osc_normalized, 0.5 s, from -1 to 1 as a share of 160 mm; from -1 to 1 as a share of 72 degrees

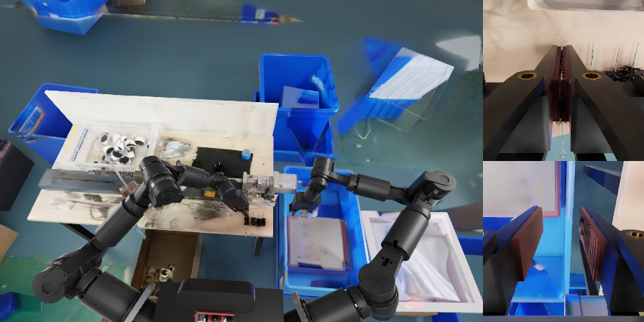R 395 -289 134, 11 0 -99, 0 100 0, 32. L 422 -58 23, 0 -34 -94, 3 -94 34, 1. Camera -89 -45 1320, 53 2 -85, 6 -100 2

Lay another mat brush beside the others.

[0.000, 0.000, 0.000, 0.000, 0.000, 0.000, 0.26, -0.005, 0.004, -0.017, 0.000, -0.002, -0.003, 0.61]
